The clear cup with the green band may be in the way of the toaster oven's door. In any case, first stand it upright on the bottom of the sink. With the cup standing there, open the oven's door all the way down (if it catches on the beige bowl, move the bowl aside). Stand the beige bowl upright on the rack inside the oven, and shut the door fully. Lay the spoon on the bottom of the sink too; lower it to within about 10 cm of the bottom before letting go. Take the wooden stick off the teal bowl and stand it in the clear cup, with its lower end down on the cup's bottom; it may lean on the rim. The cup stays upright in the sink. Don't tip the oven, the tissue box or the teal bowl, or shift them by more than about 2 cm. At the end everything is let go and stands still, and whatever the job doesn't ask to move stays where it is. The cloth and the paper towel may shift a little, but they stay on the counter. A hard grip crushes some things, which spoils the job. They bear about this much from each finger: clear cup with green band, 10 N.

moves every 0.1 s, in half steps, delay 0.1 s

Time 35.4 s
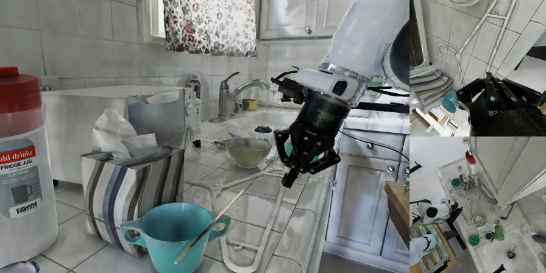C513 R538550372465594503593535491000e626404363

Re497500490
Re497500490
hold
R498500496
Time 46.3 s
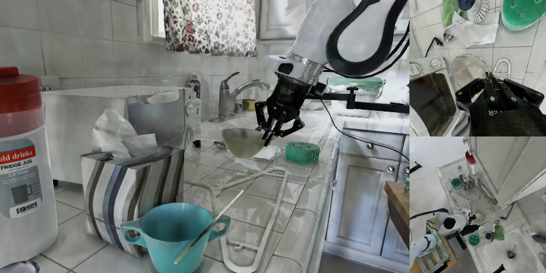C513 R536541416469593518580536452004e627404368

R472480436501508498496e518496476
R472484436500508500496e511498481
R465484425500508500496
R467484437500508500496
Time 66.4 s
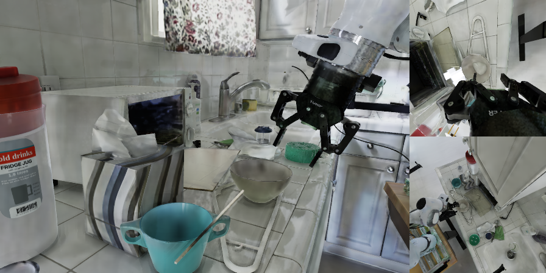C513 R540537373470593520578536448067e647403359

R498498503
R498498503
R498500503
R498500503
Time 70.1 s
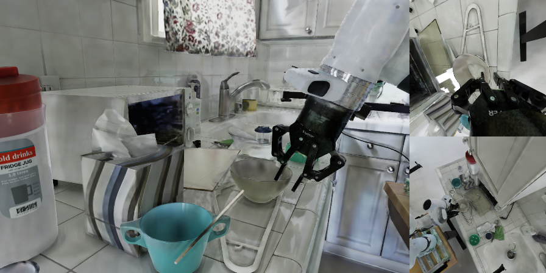C513 R538550373471594519578535448026e627404363

R500498503500500500474
R500498503500500500483
R502498501500500500492
hold
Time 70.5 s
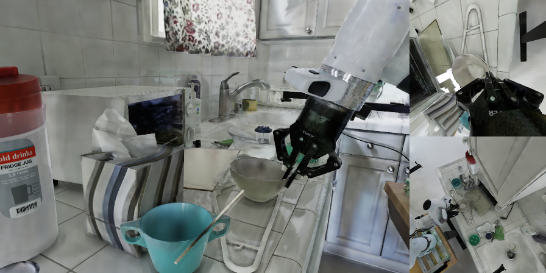C513 R538550373470593520578536448004e627404363

R499462502
R496428502
R494394501e635492467
R503370500e665494474
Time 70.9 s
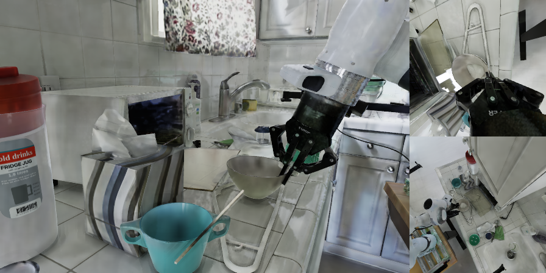C513 R535546374471594518577534446003e632404361

R514394495504496501496
R523432492
R531472495
R530498497
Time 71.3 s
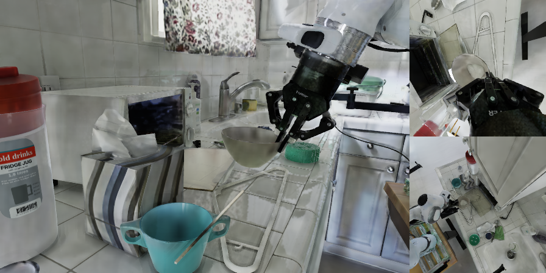C513 R534533374469593520577537448003e645403359

R524506498
R520504497
R514500498
R508496499
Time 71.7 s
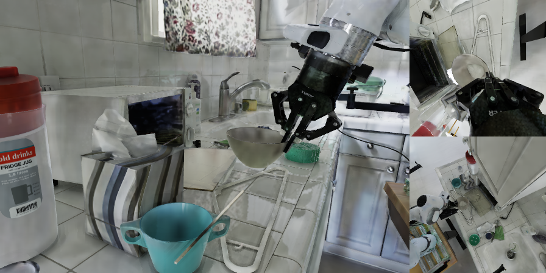C513 R536533374470593520578536448003e647403359

R506496499
R503496500
hold
hold
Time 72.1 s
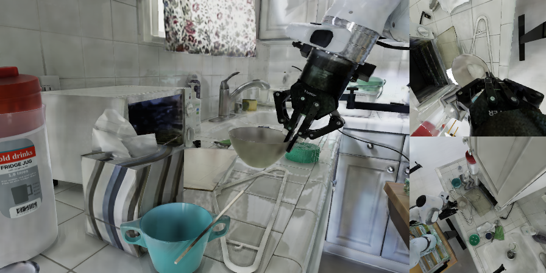C513 R537533374471594520578535448003e649403359

hold
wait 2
R478500524502496501496
R457498546502490501496
R438496566500486503496
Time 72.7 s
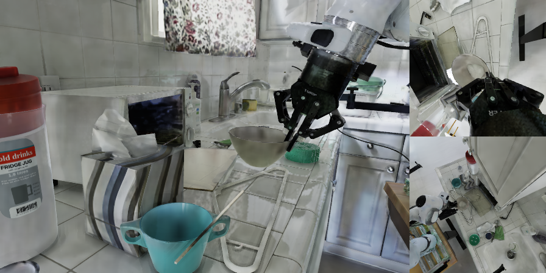C513 R537532375470593520579536450003e648403360

R439500560500488503496
R430506563500488503496
R424510564502484504496
R415508569503482507496
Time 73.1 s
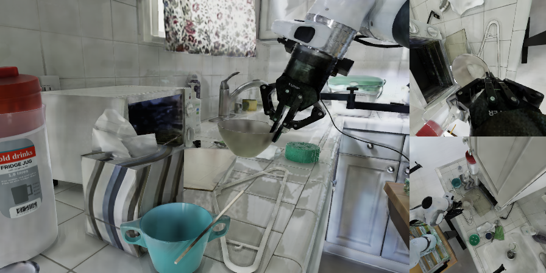C513 R531530384468593518581537455003e643403362

R426510558501486506496
R424512561504484508496
R420510563505482511496
R414508568505480514496
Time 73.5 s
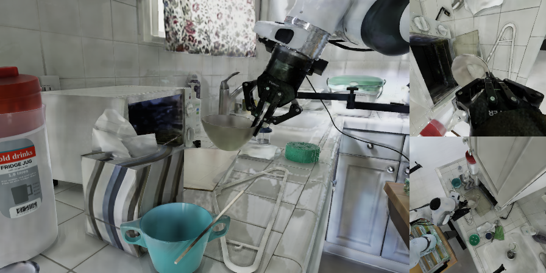C513 R523530392464592517583540461003e637403366

R426510558503484512496
R420512556505486514496
R412514550507486517496
R405514550508486520496
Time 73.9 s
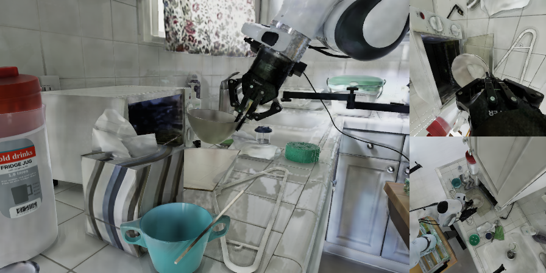C513 R514529401456589516583546469003e627404369

R397520547508488523496
R390526544510492524496
R403528536506494522496
R398530532506496522496
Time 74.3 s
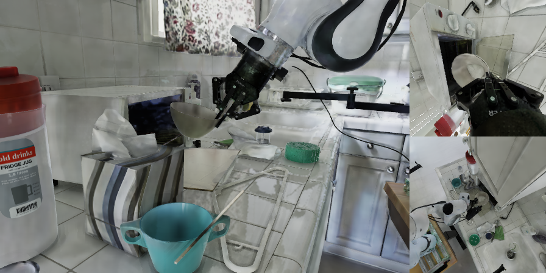C513 R502529407446583518579556475003e617407371

R393530531507498525496
R404526527506500522496
R407528526506500522496
R413528521508498520496
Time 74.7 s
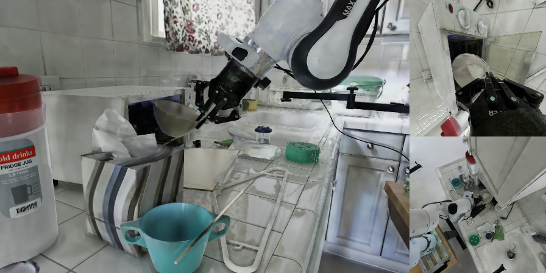C513 R492531411439577520573564476003e607411374

R419526520506498519496
R430524518505498516496
R439524515503500512496
R446522513503500510496
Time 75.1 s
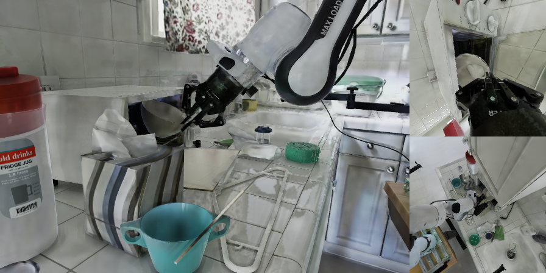C513 R484533414434572521569569478003e598416375

R454520509501500508496
R459518505503498507496
R462518505501498506496
R463520503
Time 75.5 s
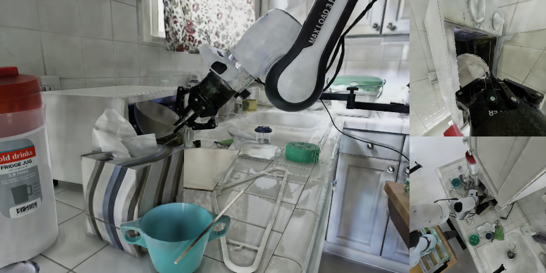C513 R480534415433571522567571479003e594419376

R463520503
R469520502
R474518501
R478516499
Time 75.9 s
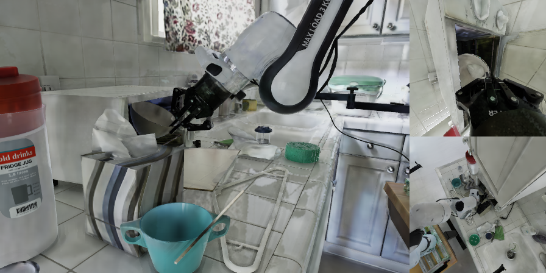C513 R477535416432570522567571479003e592420376

R481514499
R484514498
R484514498
R485514497
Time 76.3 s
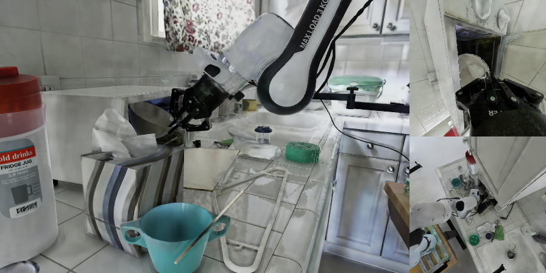C513 R476535416432570522567571480003e591421376

R488510496
R492506497
hold
hold
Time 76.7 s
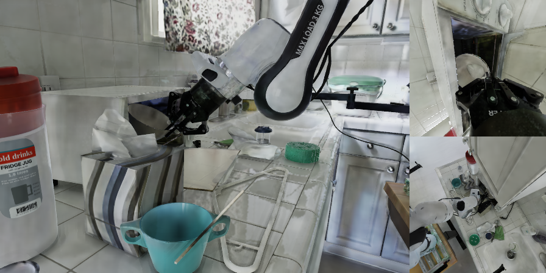C513 R475537416431569522566572480003e589423377

R504498498
R504498498
R504498498
R504498498
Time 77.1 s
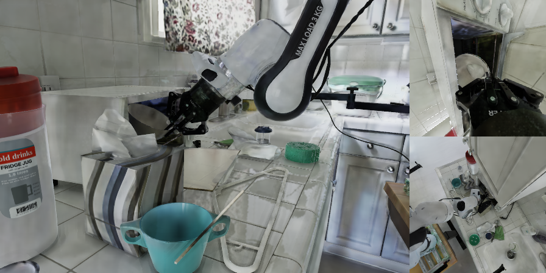C513 R474537416431569522566572479003e589423377

R504498498
R504498498
R504498498
R504498498
R504498498
R504498498
R504498498
R504498498
R504498498
R504498498
R504498498
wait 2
